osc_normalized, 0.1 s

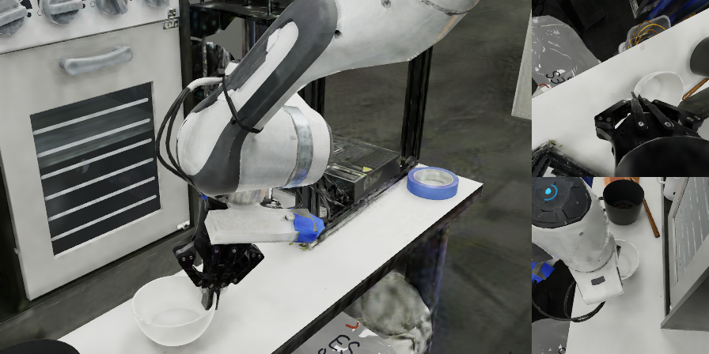R 578 -4 59, 11 18 -98, 53 82 21, 5. Camera 108 548 611, 50 -74 -44, -83 -56 0

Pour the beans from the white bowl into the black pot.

[-0.001, 0.002, -0.019, 0.000, 0.000, 0.000, 0.99]
